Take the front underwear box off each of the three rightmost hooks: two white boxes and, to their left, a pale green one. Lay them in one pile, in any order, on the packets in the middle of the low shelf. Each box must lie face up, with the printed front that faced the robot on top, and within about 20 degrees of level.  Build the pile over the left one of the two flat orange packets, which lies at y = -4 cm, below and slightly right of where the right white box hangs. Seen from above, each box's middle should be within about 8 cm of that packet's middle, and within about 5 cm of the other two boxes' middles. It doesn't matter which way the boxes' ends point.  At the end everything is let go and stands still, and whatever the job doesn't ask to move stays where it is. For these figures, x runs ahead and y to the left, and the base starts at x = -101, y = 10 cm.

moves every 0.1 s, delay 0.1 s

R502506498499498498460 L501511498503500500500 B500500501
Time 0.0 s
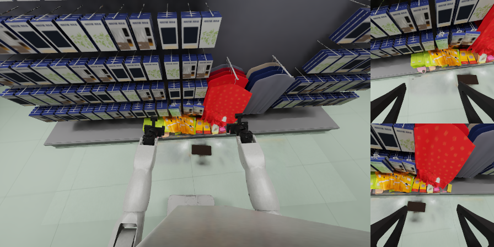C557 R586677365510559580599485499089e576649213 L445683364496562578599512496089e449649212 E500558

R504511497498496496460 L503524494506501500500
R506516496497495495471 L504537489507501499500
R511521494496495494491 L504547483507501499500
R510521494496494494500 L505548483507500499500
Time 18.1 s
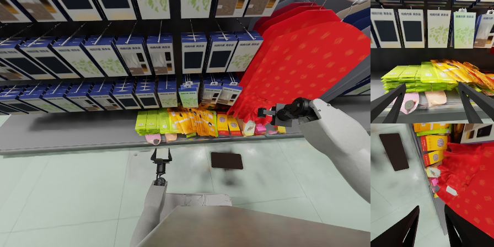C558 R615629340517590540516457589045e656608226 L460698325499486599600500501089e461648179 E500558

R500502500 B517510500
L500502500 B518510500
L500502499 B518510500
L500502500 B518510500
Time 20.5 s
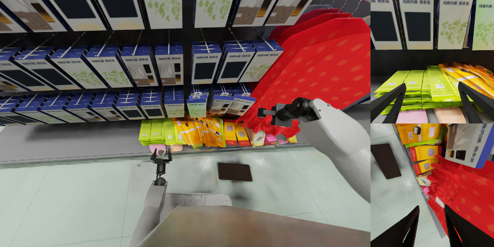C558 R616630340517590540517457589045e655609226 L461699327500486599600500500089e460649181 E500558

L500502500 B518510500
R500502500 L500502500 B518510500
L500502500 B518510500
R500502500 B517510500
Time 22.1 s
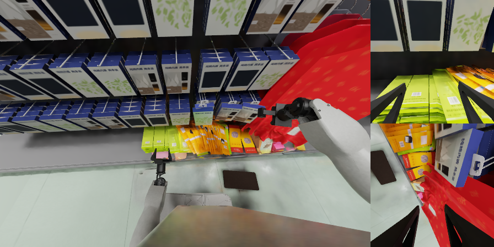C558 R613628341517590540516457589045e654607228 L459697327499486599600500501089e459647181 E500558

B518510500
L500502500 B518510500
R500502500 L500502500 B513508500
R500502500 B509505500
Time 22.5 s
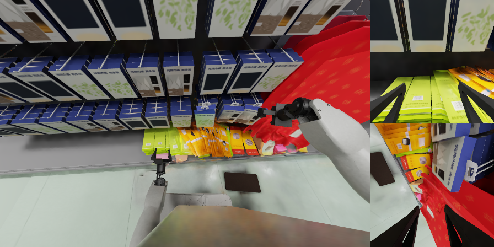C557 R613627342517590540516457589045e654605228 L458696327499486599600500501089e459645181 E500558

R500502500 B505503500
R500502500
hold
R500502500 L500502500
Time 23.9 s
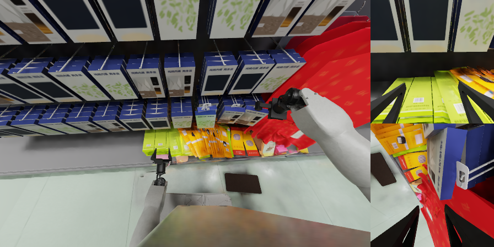C558 R620633351520593530523466591045e653607239 L461699324499486599600500501089e461648178 E500558

R509503521495502500500 L500502500
R504508517492500502500e496493525 L500502500
R503512515489500503500e497490526 L500502500
R505511512492501503500 L500502500
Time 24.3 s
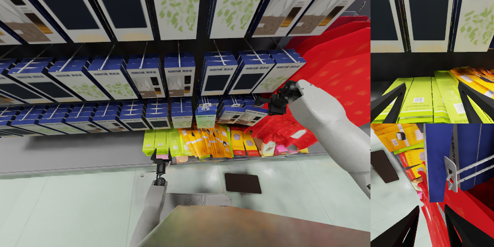C558 R621638357518597518524478595045e651606247 L461699324499486599600500501089e461648178 E500558

R508508512
R502508506500500501500 L500502500
R499514500e506493502 L500502500
R497515499e507491501 L500502500
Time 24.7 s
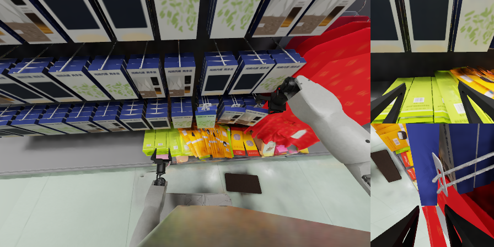C558 R623640360517597517525479595045e651604251 L461699324499486599600500501089e461648178 E500558

R502510499
R504505502 L500502500
R500507501 L500502500
R499508500e504495502 L500502500
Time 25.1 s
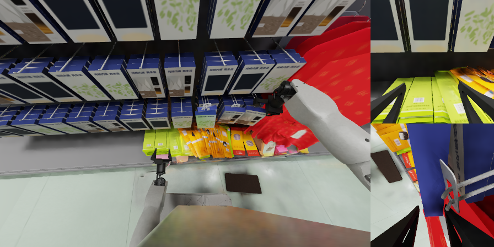C558 R625643360518597516525480595045e652602251 L461699324499486599600500501089e461648178 E500558

R500509500e505494502 L500502500
R501508500
R502504501499500500494 L500502500
R500504500499500500494 L500502500
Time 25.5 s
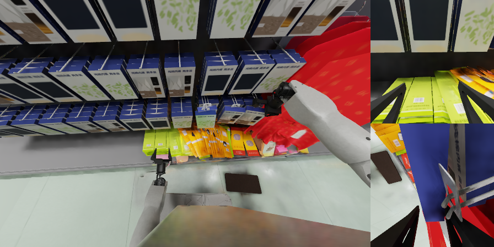C558 R625645361517597516525480595044e653601251 L461699324499486599600500501089e461648178 E500558

R499503499500500500488 L500502500
R499502500500500500488 L500502500
R499503499499500500488
R499502500500500500488
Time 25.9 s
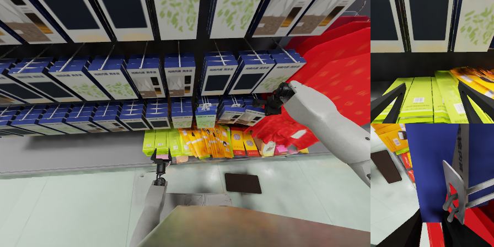C558 R625645361518597516525480595028e653601251 L461699324499486599600500501089e461648178 E500558

R499502499500500500488 L500502499
R500502500500500500488 L500502500
R500502500500500500488 L500502500
R500502500500500500494 L500502500
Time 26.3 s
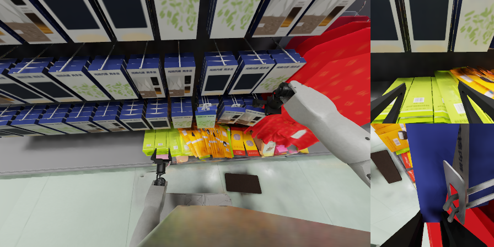C558 R625645361518597516525480595025e653601251 L461699324499486599600500501089e461648178 E500558

R500502500500500500494
R500502500500500500494
R500502500500500500504 L500502500
R500502500 L500502500
R500502500
R500502500
R500502500
R500502500
L500502500
L500502500
R500502500 L500502500
R500502500
R500502500
R500502500
R500501499 L500502500
R500499498 L500502500
R500499496 L500502500
R499499495
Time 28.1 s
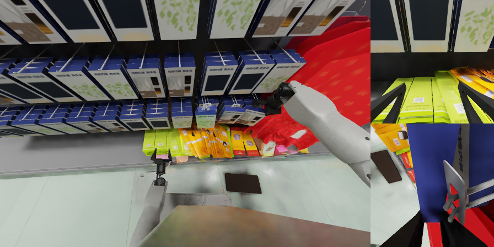C558 R625645360518597516525480595025e653600251 L461699324499486599600500501089e461648178 E500558

R498499492e509491496
R497499490e510490495
R498499485 L500502500
R498500482
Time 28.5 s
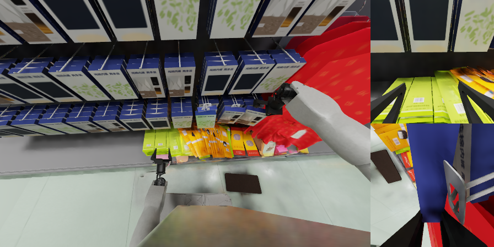C558 R625644357518597516525480595025e656597248 L461699324499486599600500501089e461648178 E500558

R499502475
R501501470 L500502500
R503503466501505504500 L500502500
R503509464502510509500
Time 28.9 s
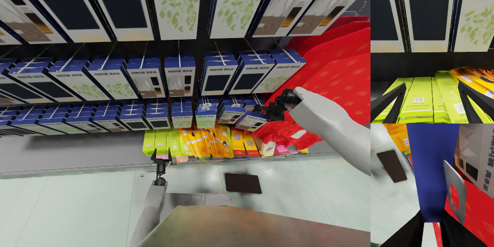C558 R623645346515598515527481594025e661594240 L461699324499486599600500501089e461648178 E500558

R502510470501509508500e513493469
R500515464501511510500e512495464
R499517460501513512500 L500502499
R499514469501510510500e506503464 L500502499
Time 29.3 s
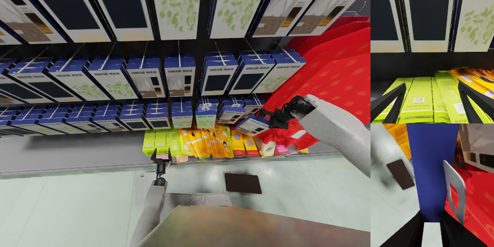C558 R623647337506599516540483590025e665592230 L461699324499486599600500501089e461648178 E500558

R498517466501513513500e502510457 L500502500
R497520461502517516500e497519448 L500502500
R496525459502520520500e490531439
R495530456502523523500e479545430
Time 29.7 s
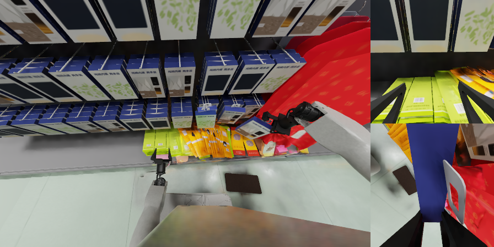C558 R624649331498598517550486586025e665595222 L461699324499486599600500501089e461648178 E500558

R493535452503526526500e466560421 L500502500
R495539449503529529500e453572414
R497543447503531530500e440579409 L500502500
R498547445502533532500e430582406
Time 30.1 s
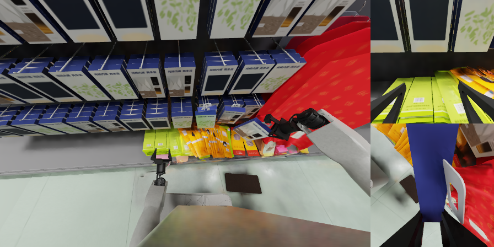C558 R620653326486597521561492579025e660604211 L461699324499486599600500501089e461648178 E500558

R500550445502535533500e421580407 L500502500
R501552446502535533500e415577410
R502553449502536533500e408573415
R503553452503536533500e403569422 L500502500
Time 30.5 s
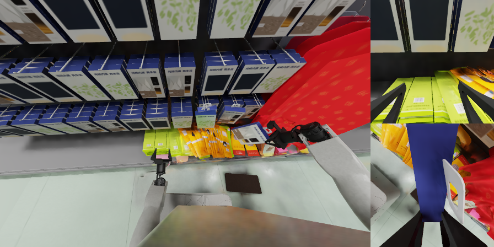C558 R618661319471592526575505566025e648618198 L461699324499486599600500501089e461648178 E500558

R503555457503536534500e398566430 L500502500
R502557460503537534500e395562438 L500502500
R500559465503537535500e392559448
R499560471504537535500e391555458
